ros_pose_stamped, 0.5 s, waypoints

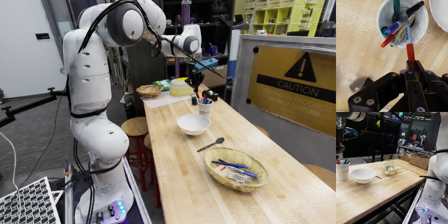R 569 247 192, 12 4 -99, -99 -8 -12, 9. Camera 3 -513 543, 39 80 -46, 88 -47 -6
pose: {position: {x: 0.5691, y: 0.2469, z: 0.1916}, orientation: {x: -0.735, y: 0.675, z: -0.032, w: 0.054}}
gripper: {position: 0.0085}

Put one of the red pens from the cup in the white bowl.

pose: {position: {x: 0.5594, y: 0.2628, z: 0.2545}, orientation: {x: -0.733, y: 0.674, z: -0.034, w: 0.087}}
gripper: {position: 0.0002}
